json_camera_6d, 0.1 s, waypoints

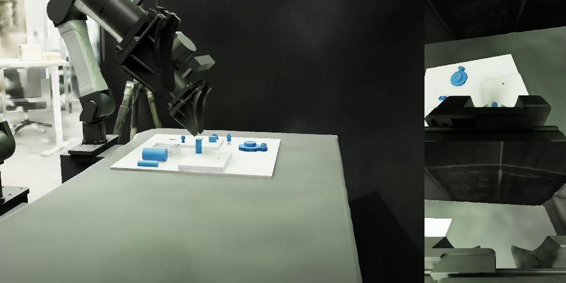R -80 -87 810, 74 67 3, -14 21 -97, 73. L -41 -28 1260, 65 76 -9, -38 22 -90, 32. Camera 333, 0 -97 -22
{"right": {"position": [-0.080, -0.087, 0.810], "rotation": [0.654, -0.714, -0.251, -0.145, 0.207, -0.967], "gripper": 0.073}, "left": {"position": [-0.041, -0.028, 1.260], "rotation": [0.660, -0.616, -0.429, -0.382, 0.216, -0.898], "gripper": 0.032}}

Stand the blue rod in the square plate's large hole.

{"right": {"position": [-0.080, -0.086, 0.810], "rotation": [0.655, -0.712, -0.252, -0.145, 0.209, -0.967], "gripper": 0.073}, "left": {"position": [-0.036, -0.014, 1.264], "rotation": [0.674, -0.606, -0.422, -0.371, 0.216, -0.903], "gripper": 0.032}}
